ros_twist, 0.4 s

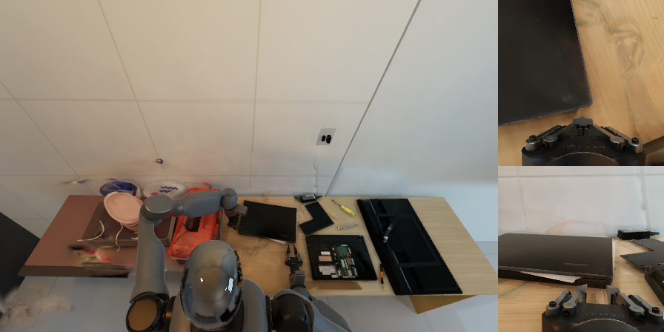R 392 -343 20, 95 -5 -30, -6 -100 -2, 28. L 491 -27 31, -5 -10 -99, -92 39 1, 0. Camera -126 -61 1269, 67 -3 -74, -2 -100 3

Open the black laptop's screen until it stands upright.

right_twist: {linear: {x: -0.038, y: 0.076, z: 0.051}, angular: {x: -0.62, y: 0.04, z: 0.25}}
right_gripper: {position: 0.094}
left_twist: {linear: {x: -0.018, y: 0.028, z: 0.284}, angular: {x: -0.02, y: -0.02, z: -0.02}}
left_gripper: {position: 0.000}
